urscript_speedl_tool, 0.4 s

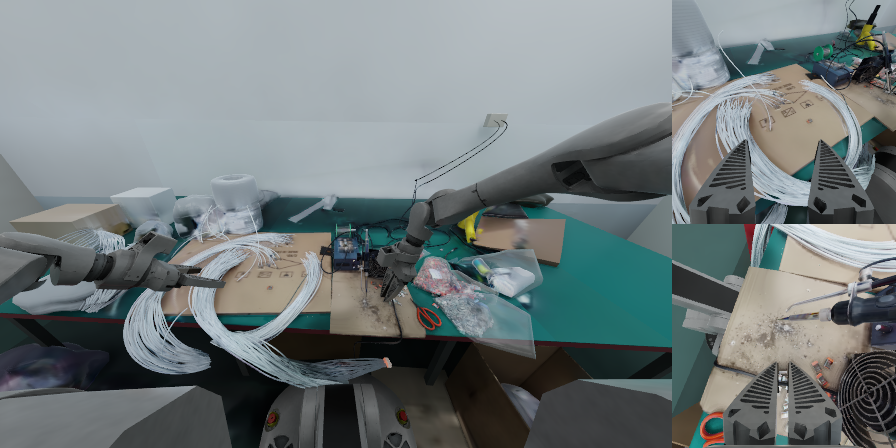R 189 560 486, -25 97 -6, -23 0 97, 17. L -403 442 455, 35 71 62, 88 0 -48, 119. Base. Camera 586, 1 47 88, 100 -1 0

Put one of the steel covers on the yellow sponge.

speedl(in_tool([0.000, 0.000, 0.000, 0.00, 0.00, 0.00]), a=5) # right
rq_move(250) # right
speedl(in_tool([0.000, 0.000, 0.000, 0.00, 0.00, 0.00]), a=5) # left
rq_move(2) # left
set_base([0.000, 0.000, 0.000])
